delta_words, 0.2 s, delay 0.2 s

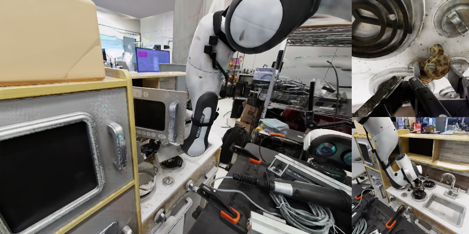R -106 444 590, -32 88 35, -78 -4 -63, 45. Camera 544, 2 36 93, 100 -5 0

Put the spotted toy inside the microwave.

R away 4 cw 1 tipright 1 close 45
